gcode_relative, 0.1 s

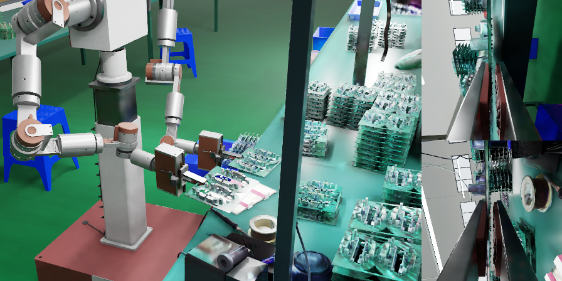R 543 -422 145, 98 -19 -7, -5 12 -99, 3. L 508 31 10, 100 4 -6, -6 1 -100, 3. Base. Camera 1077 -1697 918, -33 85 -42, 93 37 0

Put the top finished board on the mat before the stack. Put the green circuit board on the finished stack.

T1 G91 G1 X1.0 Y1.4 Z0.6 A-1.7 B0.2 C1.0 S0.0
T2 G91 G1 X0.0 Y0.0 Z0.0 A0.0 B0.0 C0.0 S0.0
M100 (base) 0.0 0.0 0.1
